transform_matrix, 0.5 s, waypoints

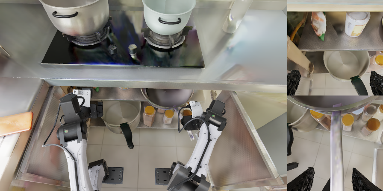R 237 -237 447, 44 27 -86, 23 -96 -18, 52. L 275 232 548, 81 -2 -59, -2 -100 0, 94. Camera -102 -16 1218, 54 0 -84, 2 -100 1
right matrix: 0.871 0.226 0.437 0.237 0.113 -0.957 0.268 -0.237 0.479 -0.184 -0.859 0.447; gripper: 0.052
left matrix: 0.591 -0.020 0.807 0.275 -0.009 -1.000 -0.019 0.232 0.807 0.004 -0.591 0.548; gripper: 0.094

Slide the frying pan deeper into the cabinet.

right matrix: 0.868 0.217 0.447 0.267 0.109 -0.961 0.254 -0.207 0.484 -0.171 -0.858 0.397
